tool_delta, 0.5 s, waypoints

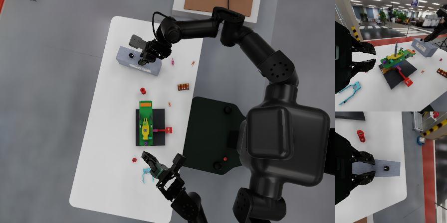R -144 1078 416, -47 87 14, 28 -1 96, 26. L -106 1025 -106, -56 65 52, 58 75 -31, 18. Camera 1193, 1 99 11, 100 -1 0

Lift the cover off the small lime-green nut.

R498503506498501504499 L500500500500500500499
